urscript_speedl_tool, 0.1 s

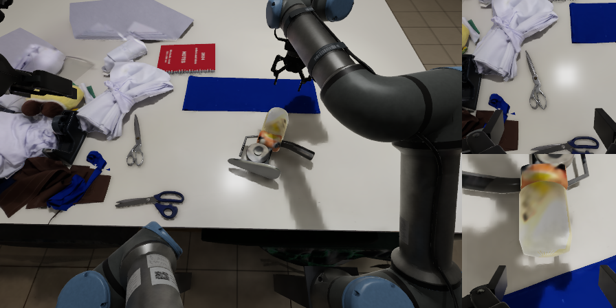R 206 611 612, -19 85 -48, -93 0 37, 88. L -363 322 313, -1 86 51, 100 3 -3, 87. Camera 765, -1 88 47, 100 1 0

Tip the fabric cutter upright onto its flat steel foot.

speedl(in_tool([-0.012, 0.013, 0.005, 0.02, 0.01, -0.08]), a=5) # right
rq_move(0) # right
speedl(in_tool([0.000, 0.000, 0.000, 0.00, 0.00, 0.00]), a=5) # left
rq_move(1) # left
